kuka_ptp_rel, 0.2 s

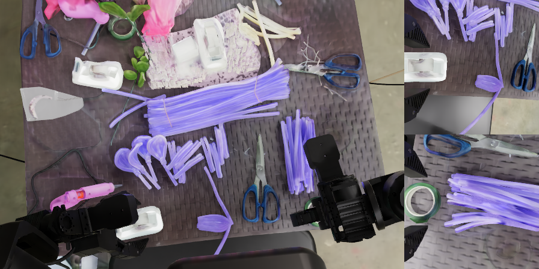R joints -32 -75 74 -143 -126 25 -72, 168 -215 16, -1 0 -100, 18 -98 0, 75. L joints 29 60 -12 -156 -12 61 -56, 184 146 42, 5 -41 -91, -99 -13 1, 64. Camera 155 23 1055, 18 -2 -98, -10 -99 0

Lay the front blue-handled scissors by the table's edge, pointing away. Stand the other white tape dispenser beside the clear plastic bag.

R: PTP_REL {A1 -0.61, A2 -0.70, A3 -0.66, A4 -1.32, A5 -1.45, A6 -0.07, A7 -0.84}
R: GRIP(75.7)
L: PTP_REL {A1 -1.31, A2 0.58, A3 2.80, A4 -2.88, A5 1.31, A6 2.59, A7 -2.95}
L: GRIP(64.6)
